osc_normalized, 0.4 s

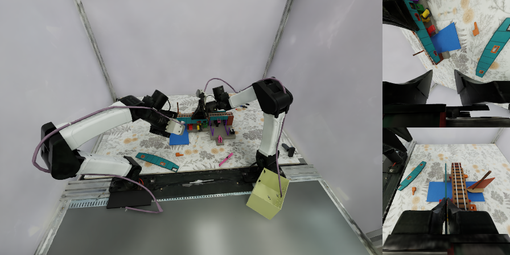R 321 4 126, 0 96 -27, 100 0 1, 5. L 202 151 182, 43 -41 -81, -73 37 -58, 62. Camera -381 67 707, 73 -6 -69, -8 -100 0

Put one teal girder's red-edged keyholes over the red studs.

[0.015, 0.007, -0.007, 0.012, 0.009, -0.005, 1.00, 0.000, 0.000, 0.002, -0.003, -0.002, 0.000, -0.45]
